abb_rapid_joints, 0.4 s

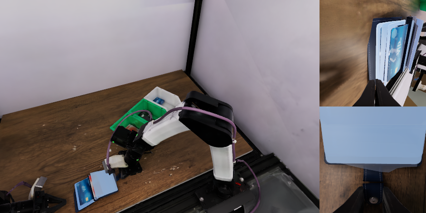R joints 49 107 56 -17 -22 -42, 208 24 14, -5 49 -87, 100 8 -1, 19. L joints 23 102 36 -54 51 34, 183 245 33, 3 -83 -56, 5 -56 83, 0. Camera -117 0 707, 64 -27 -72, -39 -92 0
T_ROB_R: MoveAbsJ [48.8,107.1,56.0,-17.2,-21.7,-41.9], vmax, fine, tool0;
T_ROB_R: g_MoveTo 19.2;
T_ROB_L: MoveAbsJ [23.0,101.7,36.4,-53.6,51.1,33.8], vmax, fine, tool0;
T_ROB_L: g_MoveTo 0.0;

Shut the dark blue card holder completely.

T_ROB_R: MoveAbsJ [47.6,102.8,46.1,-1.4,-28.1,-36.1], vmax, fine, tool0;
T_ROB_R: g_MoveTo 0.0;
T_ROB_L: MoveAbsJ [23.1,103.1,37.9,-54.4,49.5,35.3], vmax, fine, tool0;
